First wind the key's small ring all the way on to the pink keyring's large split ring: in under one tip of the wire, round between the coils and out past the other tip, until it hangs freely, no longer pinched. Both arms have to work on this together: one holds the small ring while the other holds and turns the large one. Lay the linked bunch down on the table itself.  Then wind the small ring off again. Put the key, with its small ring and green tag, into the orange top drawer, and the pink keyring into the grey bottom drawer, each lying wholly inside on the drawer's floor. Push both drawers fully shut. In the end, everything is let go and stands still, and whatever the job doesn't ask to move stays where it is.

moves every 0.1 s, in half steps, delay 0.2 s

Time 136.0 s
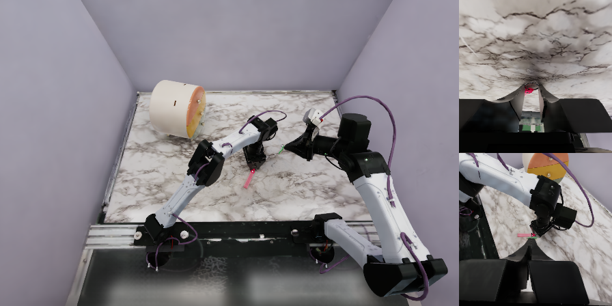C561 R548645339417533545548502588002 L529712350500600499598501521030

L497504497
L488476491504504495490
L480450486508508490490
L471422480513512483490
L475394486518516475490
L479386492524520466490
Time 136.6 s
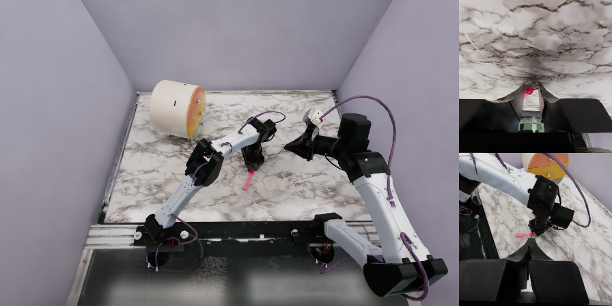C561 R548645339417533545548502588002 L526711348498600497598502520030

L477394493525524462490
L482430495518520468490
L483438494519522467490
L484438492522524464490
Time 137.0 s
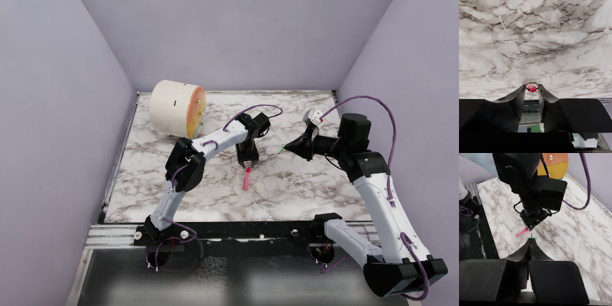C561 R548645339417533545548502588002 L520695345509599507599490512030

L485452488518522468490
R485492501500488500499 L485430490522524464490
R472486500500474500499 L488420493526528459490
R470486499500474500499 L488440491520524465490
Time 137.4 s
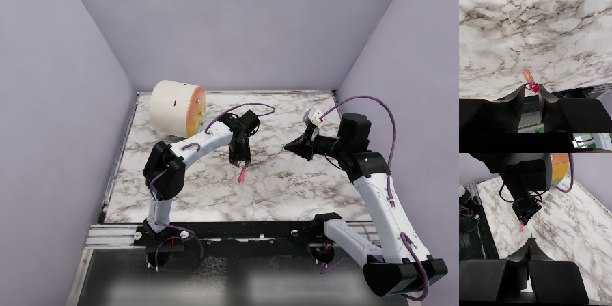C561 R548645339417533545548502588002 L515687342521597513598478502030

R464486493500466500499 L483434487522526464490
R460486483499462502499 L485430488524528460490
R466484483499466502499 L488448487519526467490
R463486484499462502499 L484434485522528464490
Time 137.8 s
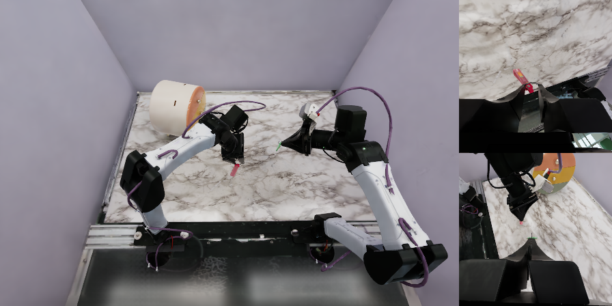C561 R545643341413533536538501592002 L510677340536591519593465491030

R460486481497460501499 L486426486526532461490
R465488480497464501499 L489444483520528465490
R463488479497462501499 L486434482522530464490
R462490475496460500499 L486428480526532461490
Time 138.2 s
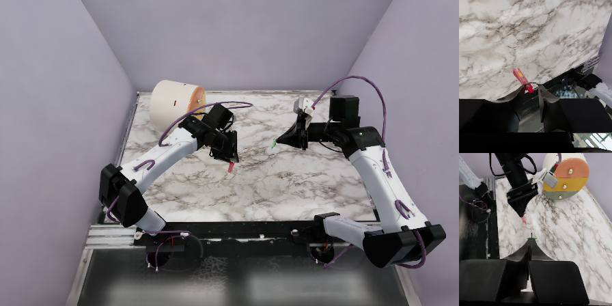C561 R539639342408533521523500597002 L504668338550584523586455479030

R469488475495466502499 L490444481522530465490
R464488476495462502499 L484436479522532464490
R466492470493460502499 L485428477526534461490
R468488473495464502499 L490444481522530465490
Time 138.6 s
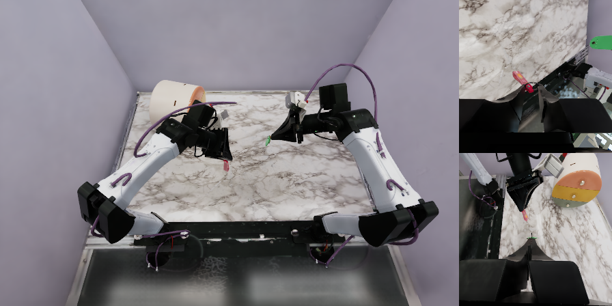C561 R534637342406534507507499600002 L499659336562574525577446467030

R464488471492460503499 L488436476524532464490
R464488465489458502499 L491430473525536462490
R450494462490466503499 L503436480522534465490
R442510456488476504499 L517440483520530469490
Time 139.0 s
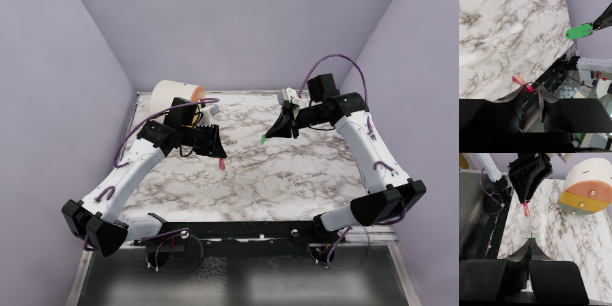C561 R530634343406534492490497599002 L494650333574563525566440455030

R439524447487488501499 L542454490516526476490
R435518456490494503499 L558456499513520482490
R439510468 L552460505513516483490
R448506480 L541468509510512485490
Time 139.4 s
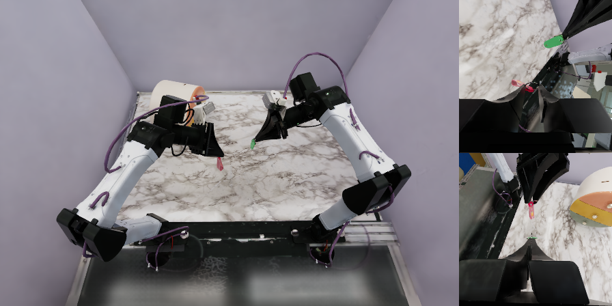C561 R520637339409534478477501597002 L494645332581555522557437447030

R457508490499506502499 L525478512507506488490
R474508496498508499499 L520482510506506489490
R479508494498506499499 L520482510504506489490
R482506491498506499499 L517482511506504489490
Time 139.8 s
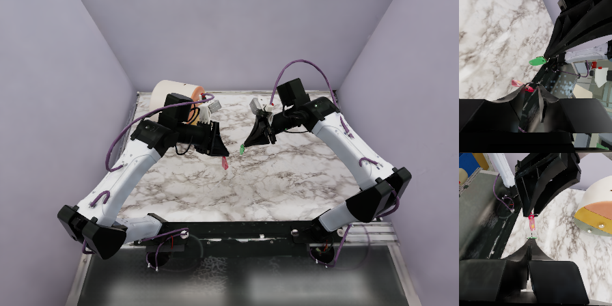C561 R512638335408532476475501597002 L497642331583553520554437443030

R482508487 L516484508504504489490
R482508485 L513484505505504491490
R483506487 L508490501503504493490
R485506488 L504496500
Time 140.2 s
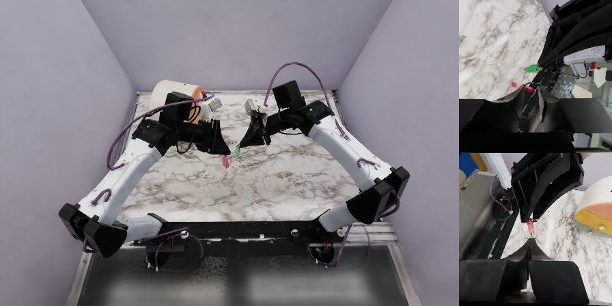C561 R509639335408532477476501597002 L499641333584550520552437442030

R486508486
R492508486 L498504499
R498506489 L498506499
R502502490 L498506499
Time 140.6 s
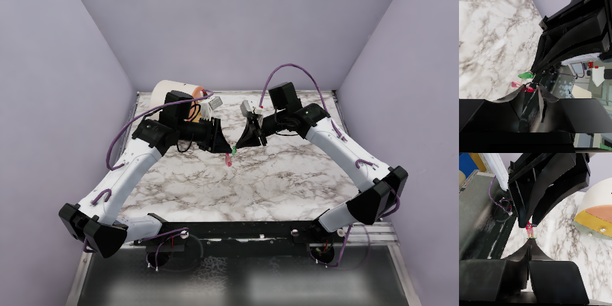C561 R506640335408532477476501597002 L500639333586547519548436440030

R504502489 L498506499
R504502489 L498506499
R504502489 L498506499
R504502489 L498506499
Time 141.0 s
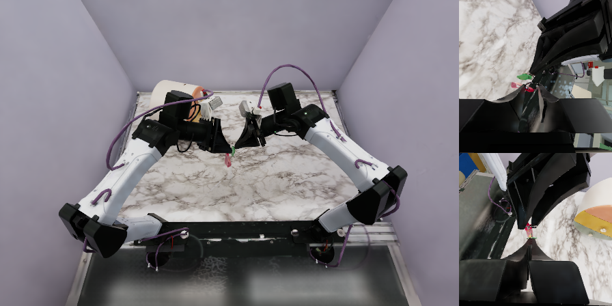C561 R505640335408532478477501597002 L500639333586547519548436440030

R501500492 L498506499
L498506499
L498506499
R499504502 L498506499
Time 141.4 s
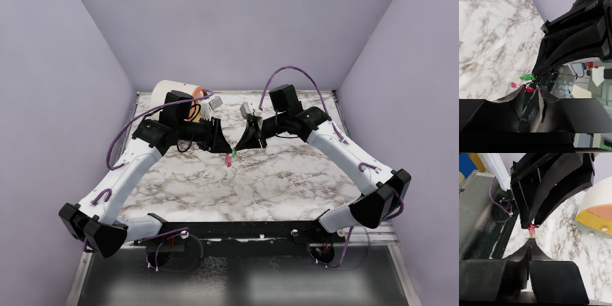C561 R506640333408532478478501597002 L500639333586547519548436440030

R499504502 L498506499
R499504502 L498506499
R499504502 L498506499
L498504499
L498504499
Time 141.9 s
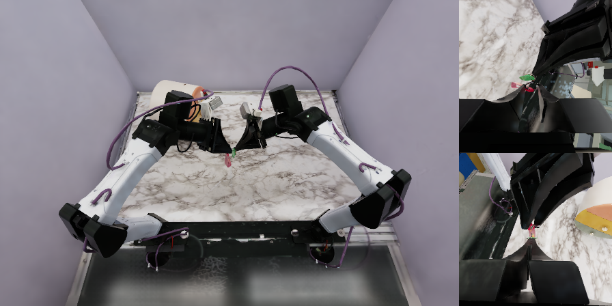C561 R506640333408532479478501598002 L500640333586547519548436440030

hold
hold
hold
L503506499513506505490
